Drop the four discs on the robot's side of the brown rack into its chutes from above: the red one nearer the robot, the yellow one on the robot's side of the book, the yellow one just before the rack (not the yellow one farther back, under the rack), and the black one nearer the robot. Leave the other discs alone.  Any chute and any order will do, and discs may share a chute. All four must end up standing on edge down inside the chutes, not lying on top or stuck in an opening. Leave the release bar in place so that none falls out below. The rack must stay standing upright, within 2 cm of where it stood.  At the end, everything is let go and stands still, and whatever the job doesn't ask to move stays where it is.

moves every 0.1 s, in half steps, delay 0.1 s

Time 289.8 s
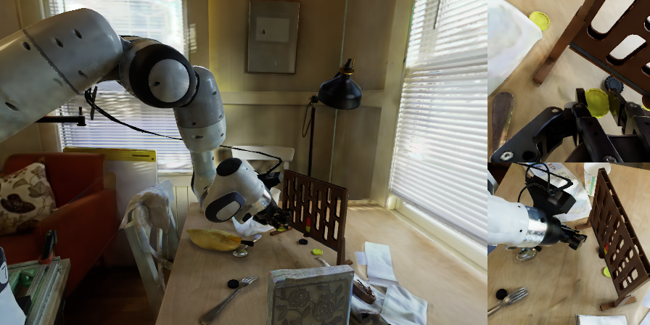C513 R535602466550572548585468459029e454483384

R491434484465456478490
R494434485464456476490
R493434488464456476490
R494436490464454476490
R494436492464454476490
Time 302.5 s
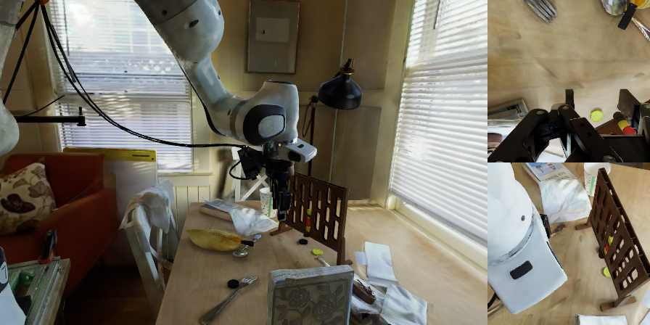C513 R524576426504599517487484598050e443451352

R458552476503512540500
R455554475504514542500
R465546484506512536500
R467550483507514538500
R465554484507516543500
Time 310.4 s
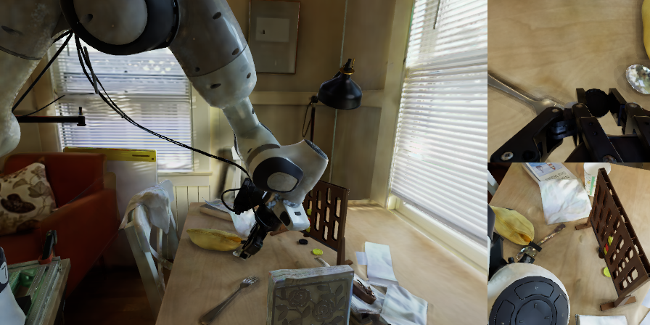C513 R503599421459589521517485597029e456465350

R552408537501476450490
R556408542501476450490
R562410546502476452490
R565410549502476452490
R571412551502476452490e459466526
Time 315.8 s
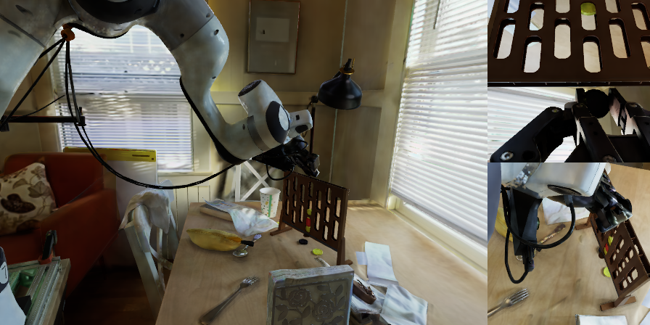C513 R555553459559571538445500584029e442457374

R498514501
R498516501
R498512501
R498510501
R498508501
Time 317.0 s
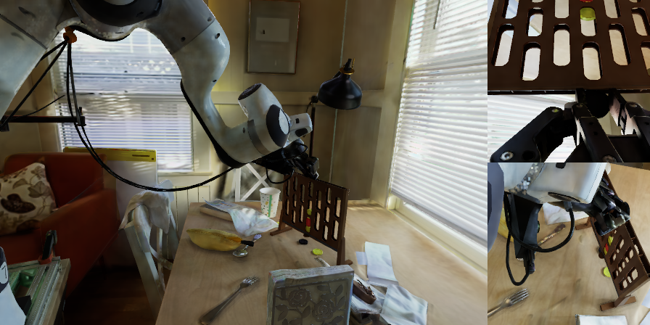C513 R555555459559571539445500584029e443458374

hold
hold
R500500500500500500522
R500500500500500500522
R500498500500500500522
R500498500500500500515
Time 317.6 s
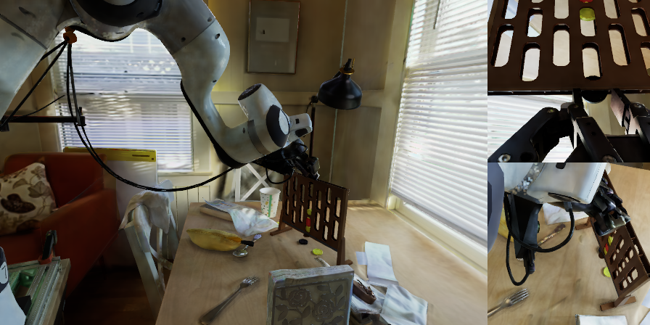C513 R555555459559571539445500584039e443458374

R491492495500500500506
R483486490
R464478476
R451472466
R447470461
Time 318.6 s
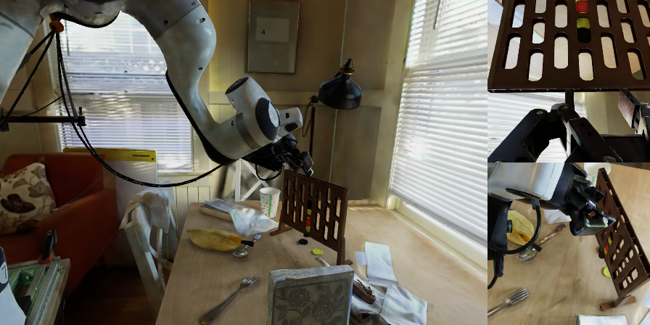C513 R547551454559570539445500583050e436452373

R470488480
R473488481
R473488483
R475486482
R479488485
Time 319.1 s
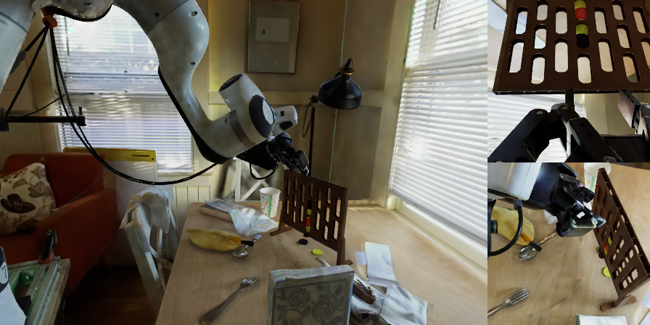C513 R543550451559571539445500584050e433449373

R482488488
R485490491
R488492492
R491494493
R491494493
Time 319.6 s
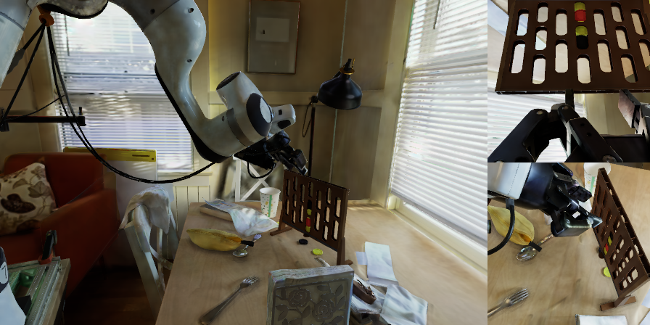C513 R542549451559571539445499584050e431448372

R491494495
R494494496
R497496497
hold
hold
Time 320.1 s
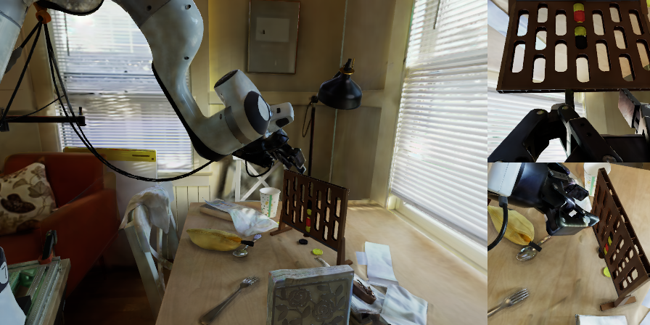C513 R541548450559571539445499584050e430447371

R502504499
R502504499
hold
hold
hold
hold
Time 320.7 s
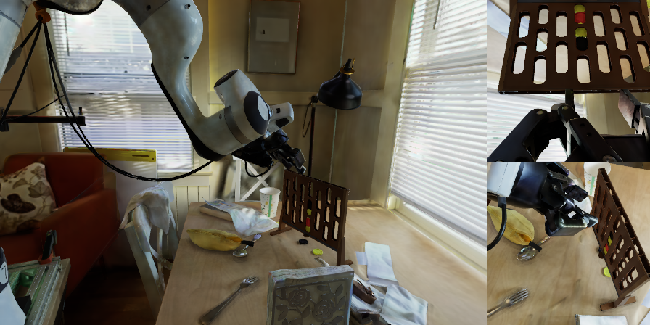C513 R540548450559571539445500584050e430447371

hold
hold
hold
hold
hold
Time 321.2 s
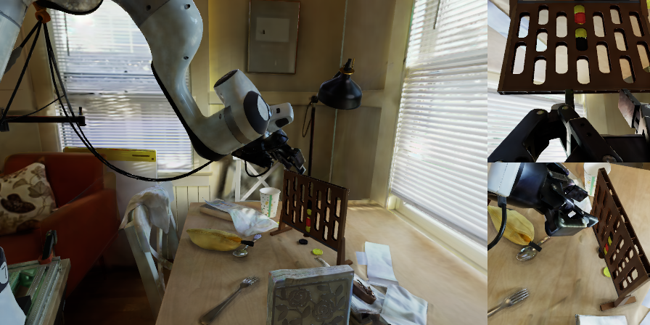C513 R540548450559571539445500584050e430447371

hold
hold
hold
hold
hold
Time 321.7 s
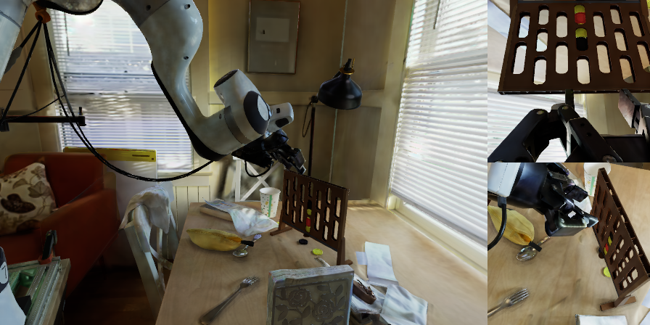C513 R540548450559571539445500584050e430447371

hold
hold
hold
hold
hold
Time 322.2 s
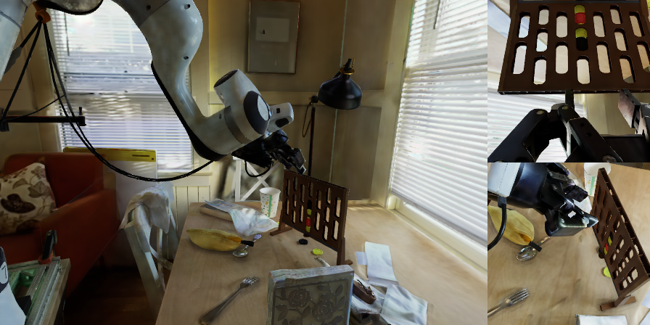C513 R540548450559571539445500584050e430447371

done
